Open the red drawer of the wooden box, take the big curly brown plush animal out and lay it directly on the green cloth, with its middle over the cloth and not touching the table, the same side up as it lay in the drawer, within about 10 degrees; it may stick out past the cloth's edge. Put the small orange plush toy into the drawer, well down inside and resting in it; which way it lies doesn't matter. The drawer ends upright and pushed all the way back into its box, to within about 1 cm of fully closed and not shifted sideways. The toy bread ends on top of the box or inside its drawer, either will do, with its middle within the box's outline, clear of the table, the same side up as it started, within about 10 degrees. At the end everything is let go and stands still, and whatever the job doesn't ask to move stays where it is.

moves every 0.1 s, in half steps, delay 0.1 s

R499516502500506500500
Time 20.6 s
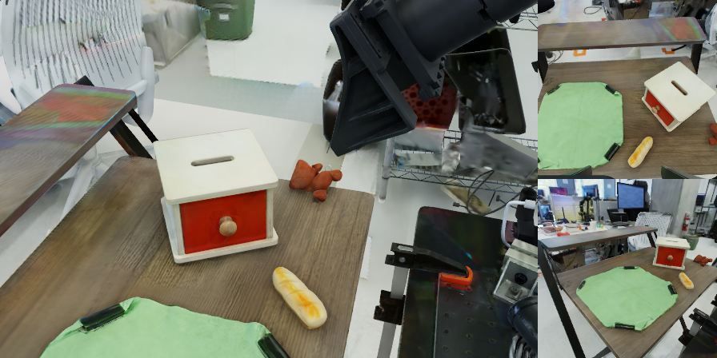C534 R517564362426564523532503595074

R499532502498514499500
R497570505497528496495
R500606504495540493495
R499638506494552490494
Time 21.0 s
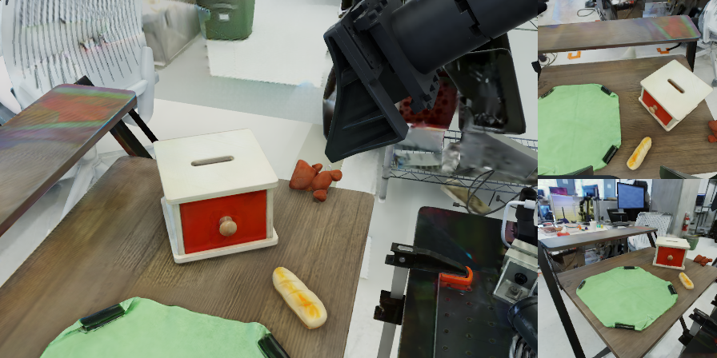C534 R517568363428564528538503593069

R496650513493564492500
R490656520495572493492
R488656523497576496500
R491638522498572499494
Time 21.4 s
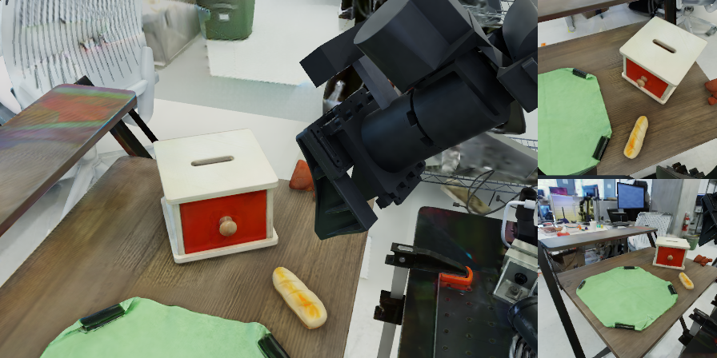C534 R517592363444571543561501579060

R492622521500566504500
R493588519501554507500
R496566513501542507500
R500538509502526505500
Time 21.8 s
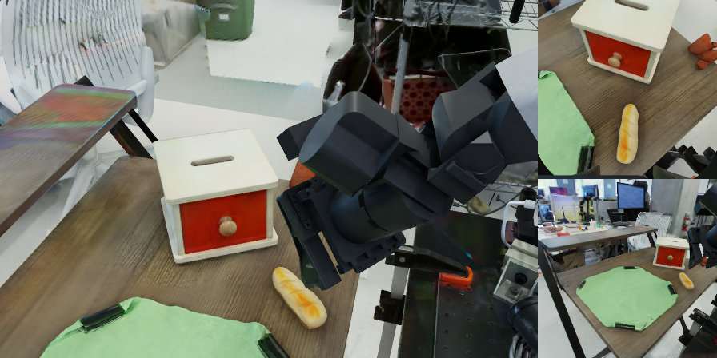C534 R516611365460572556581499559057

R503524504501516503500
R506518501502508501500
R510518498
R511520496
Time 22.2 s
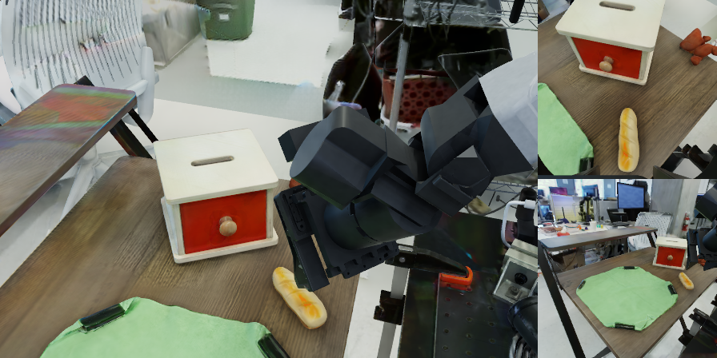C534 R514612366462570560585502552057

R513522496
R513520496499502493500
R511514496
R507506499
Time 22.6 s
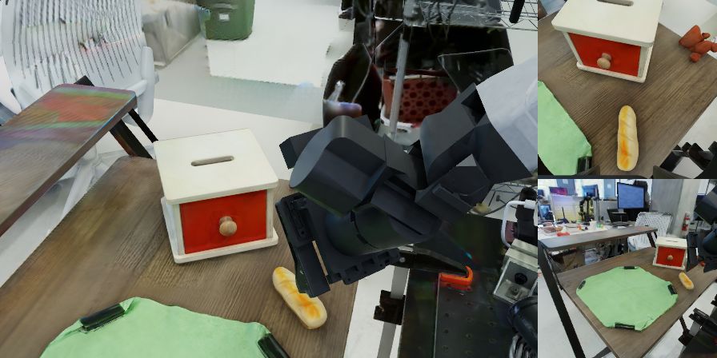C534 R515614366463571560586501551057

R507504499
R507504499
R504502500
hold
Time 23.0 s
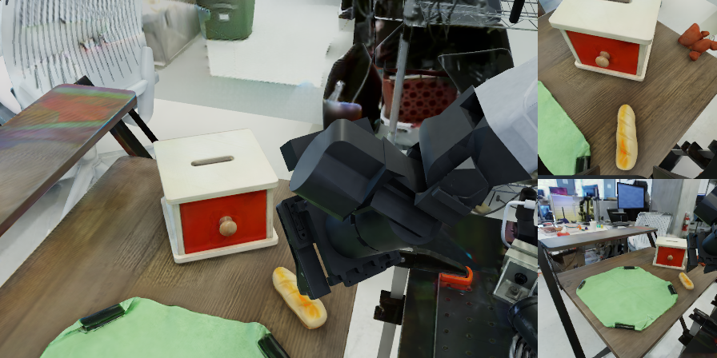C534 R515614366464571560586501551057

hold
hold
hold
hold
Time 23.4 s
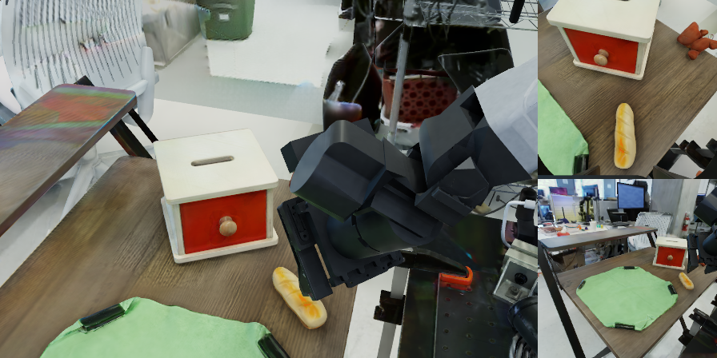C534 R516615366464571560586500551057

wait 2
R489508513
R481518524
R464532545
R448536559501498507500
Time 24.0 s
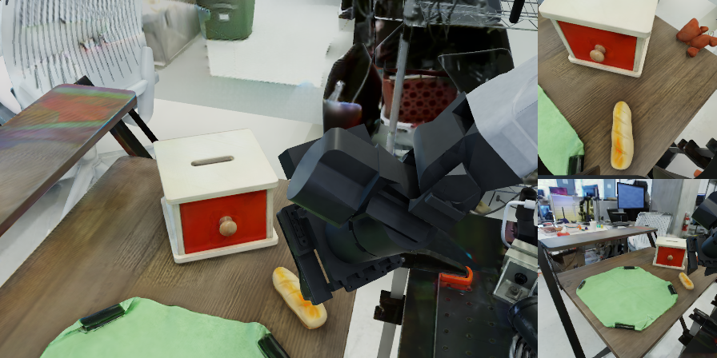C534 R517618367467573561587497550057

R443528552501496512500
R445520535502494514500
R453512519502492514500
R459512511502492514500
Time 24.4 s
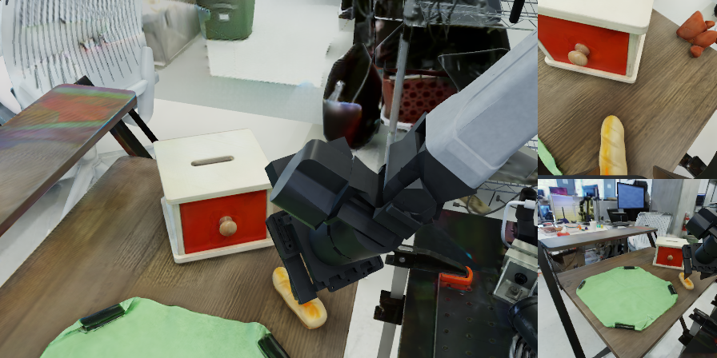C534 R515625375470573561588495548057

R468514506501494512500
R474518503501494512500
R483514503500496509500
R488508501499496506500
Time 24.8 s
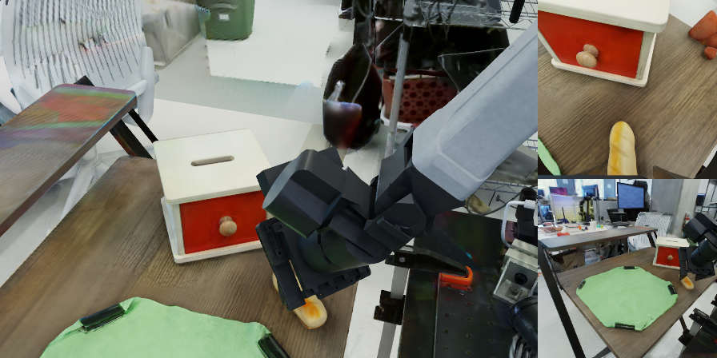C534 R511629375467572561587498550057

R490502502500496504500
R490500502
R491500500
R493500501
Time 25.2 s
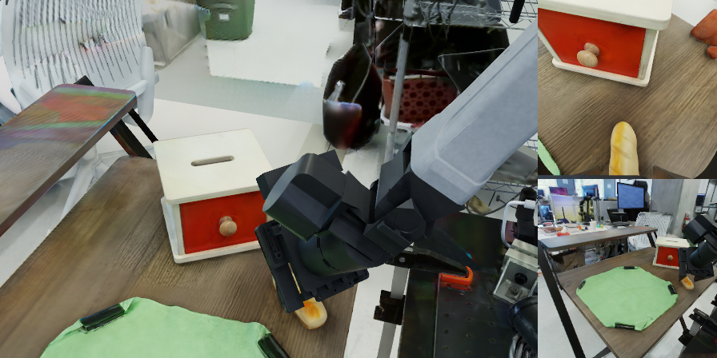C534 R510629375466571561587499550057

R496500500
hold
hold
hold
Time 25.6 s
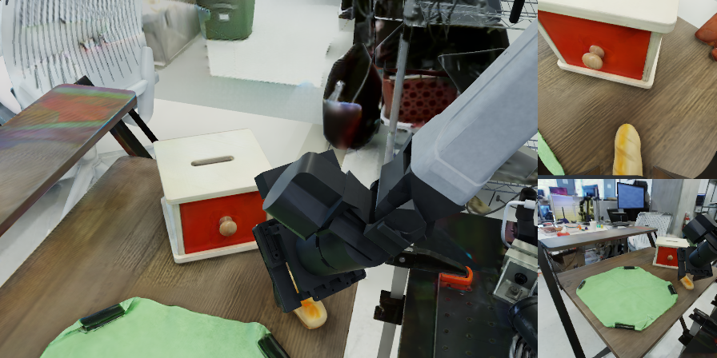C534 R509629375464571560586500551057

hold
hold
hold
R500500500500500500460
R500500500500500500460
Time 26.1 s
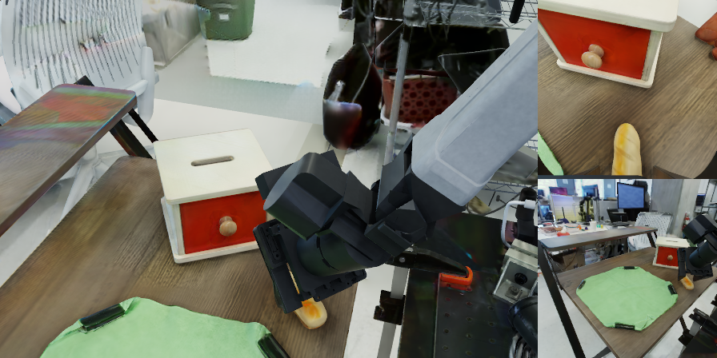C534 R509630375464571560586500551050

R500500500500500500460
R500500500500500500476
R500500500500500500477
R500500500500500500477
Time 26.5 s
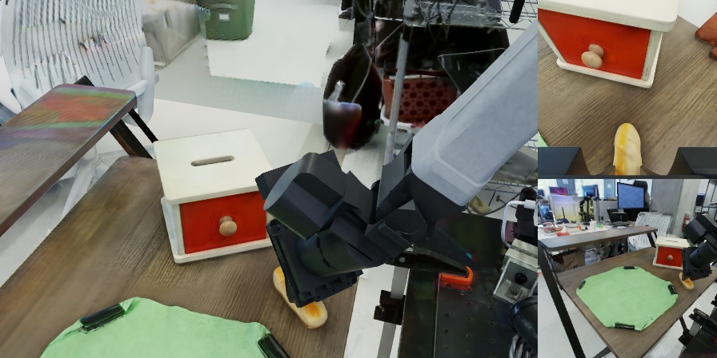C534 R509630375464571560586500551024

R500500500500500500477
R500482500
R500466500
R500426500
R499386502
R488344505
R487324507
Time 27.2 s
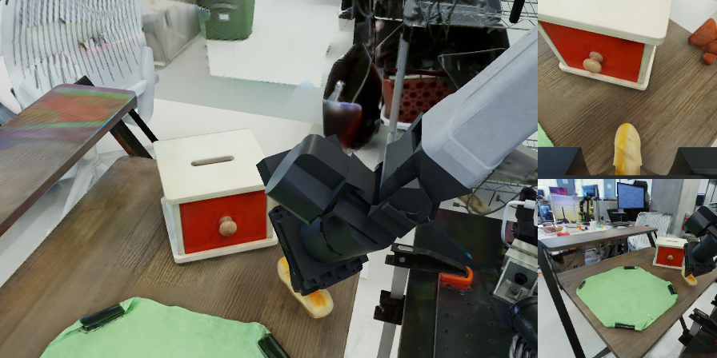C534 R510621375464572560586500551024

R483340530
R480364550497500492490
R467404580497500487490
R454438593496498485490
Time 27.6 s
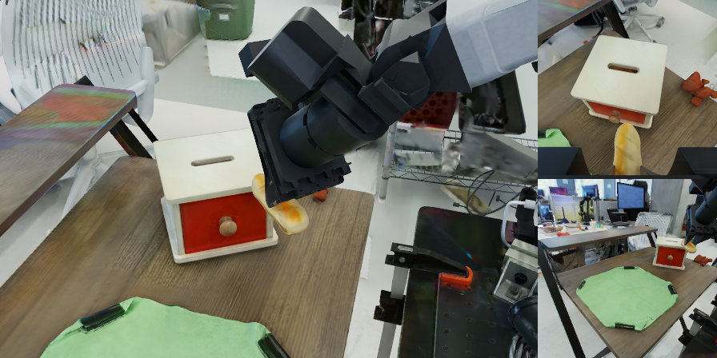C534 R502594383460567562586505550024

R443474597495494482490
R438490598493492483490
R433500598496492487490
R429504597496492491490
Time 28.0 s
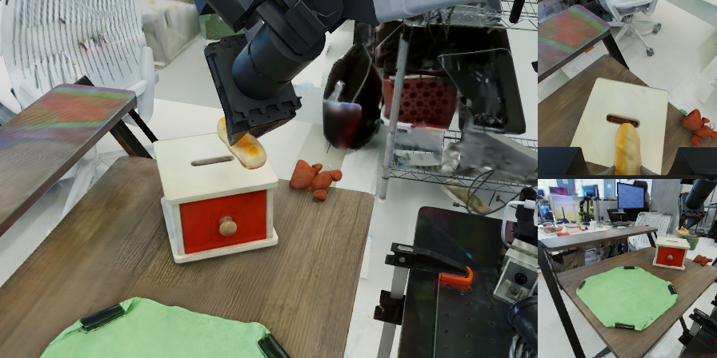C534 R490588402463569562587503549024

R447530570497492492490
R465554543497494492490
R489566513496494491490
R487558503497496496490
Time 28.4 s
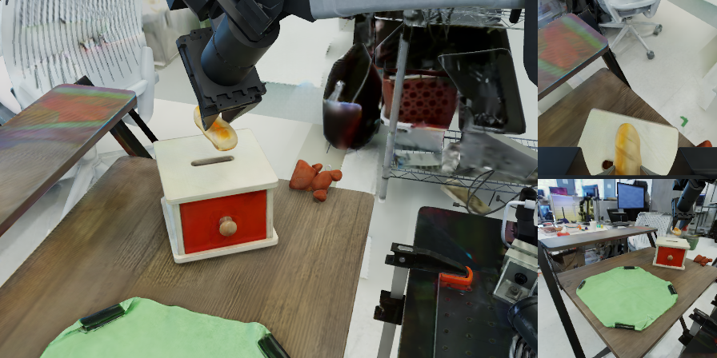C534 R482593415464571561587501550024

R487540500
R487530500
R488518501
R488510501
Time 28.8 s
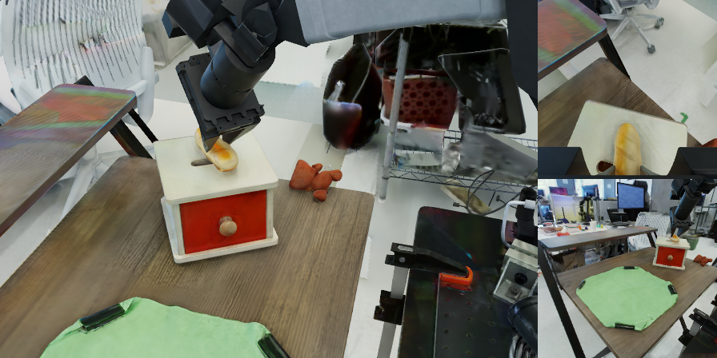C534 R482600415465572560586500551024

R491506500
R492504498
R495506497
R496508498
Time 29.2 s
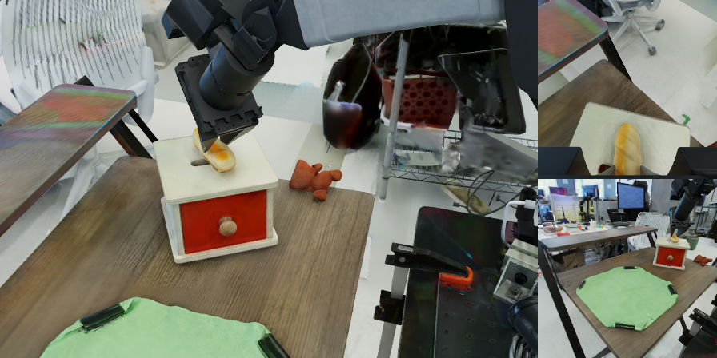C534 R481600416464571560586501551024

R497508496
R499508497
R499504497
hold
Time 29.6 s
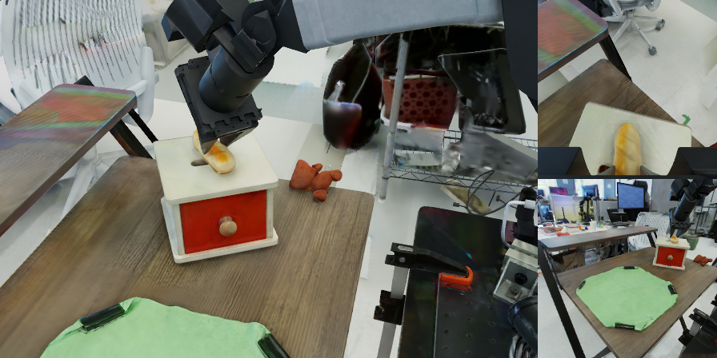C534 R481601416464571560586501551024

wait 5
R498500499500498500522
R498500499500500500522
R498500499500500500521
hold
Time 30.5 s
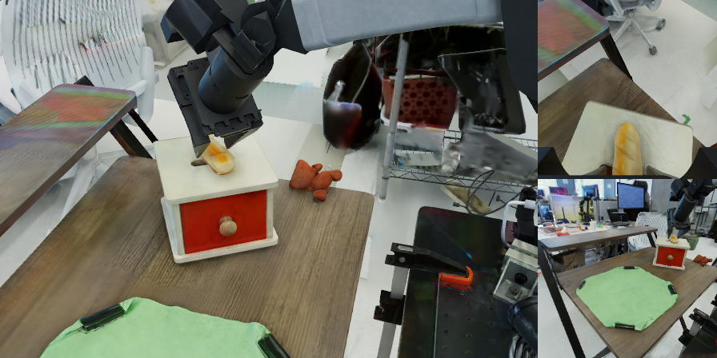C534 R480602415464571560586500551044

R499496502
R501494503
R501494503
R504478497
R506462492
R512428481
R518396469
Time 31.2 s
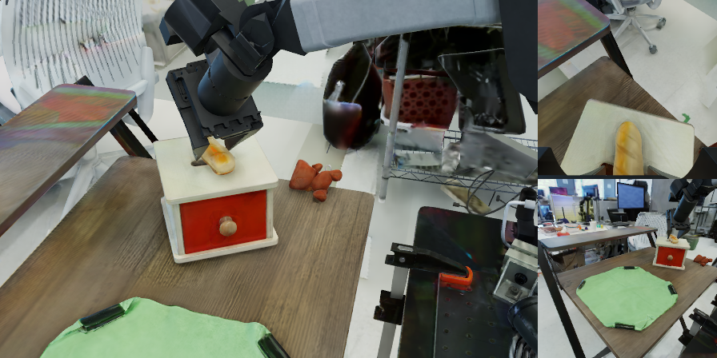C534 R480602415464572560586500552045

R529390429508512506500
R543392396515524510500
R553440370519532512500
R555494367521538512500
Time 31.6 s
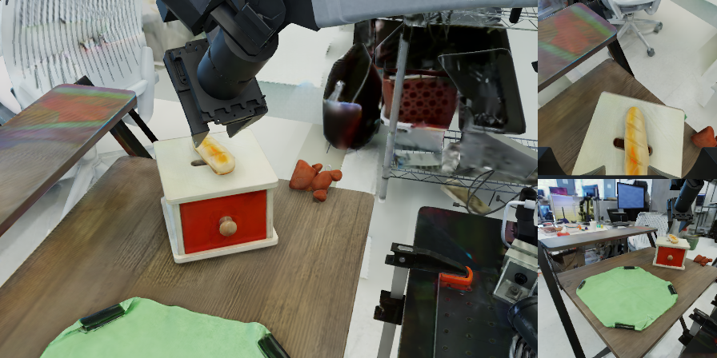C534 R482592407465570562587499550045

R552562401517538511500
R541598436516538512500
R526598470514532516500
R511586492514528521500
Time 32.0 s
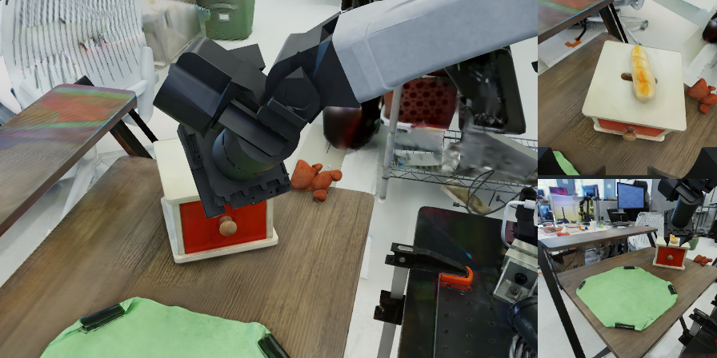C534 R491603382473566570591494541045

R494562504512522521500
R490548506509516518500
R489520504508510515500
R491502504506508514500
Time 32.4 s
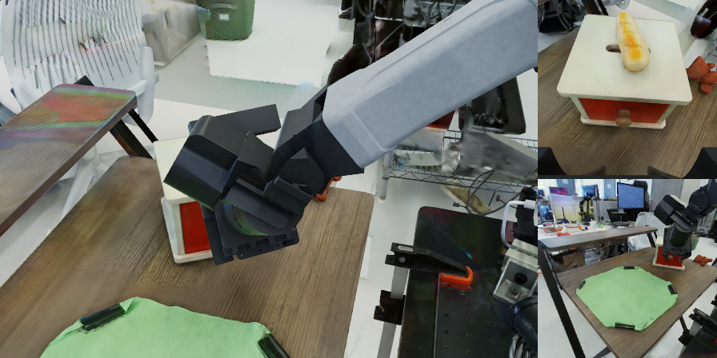C534 R492615381477563574594496533045

R495494506506506510500
R499496506504506506500
R504498504503506504500
R506500505503504504500
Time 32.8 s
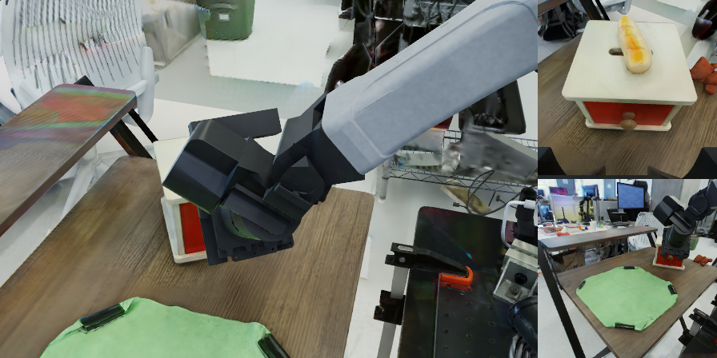C534 R491615381475560576595500531045

R507500504
R505500503
R501494503
R497492501
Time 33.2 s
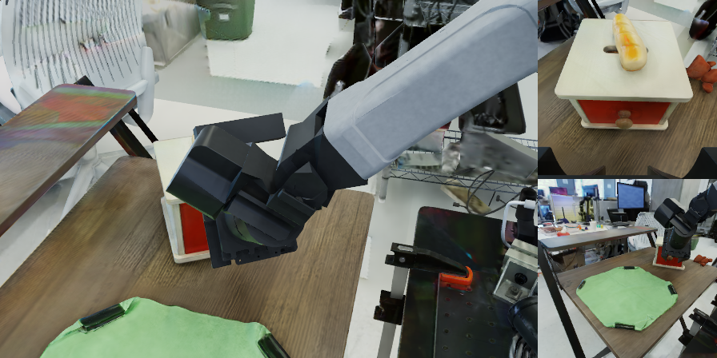C534 R492616381476560576595499530045

R497492501
R497492501
R500494500
R500494500
R498494499
R500494500
R500494500
R500494500
R500494500
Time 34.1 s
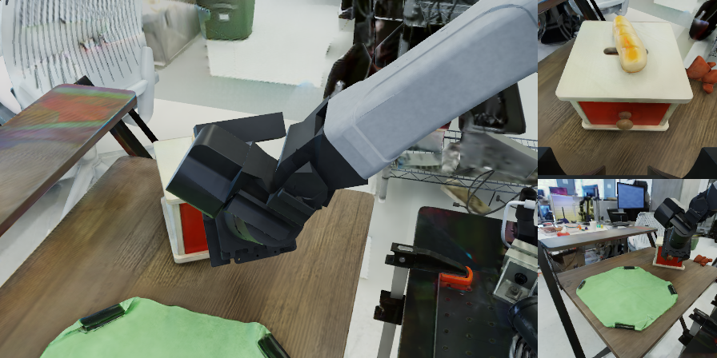C534 R492616381476559577595500530045

hold
hold
hold
hold
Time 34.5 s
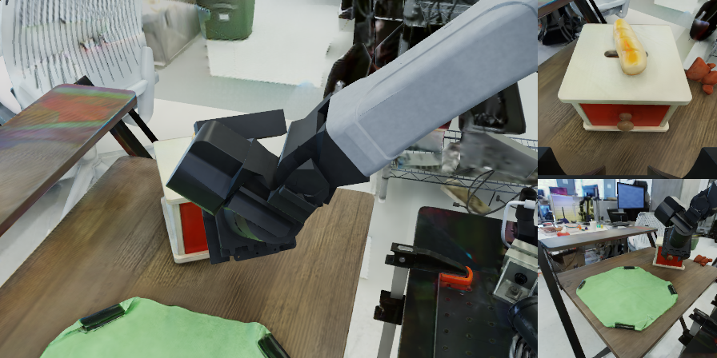C534 R491615381475559577595501530045

hold
R496510513
R491516527
R481526542501500498500
R477538555
R473542554
R473540545498496495500
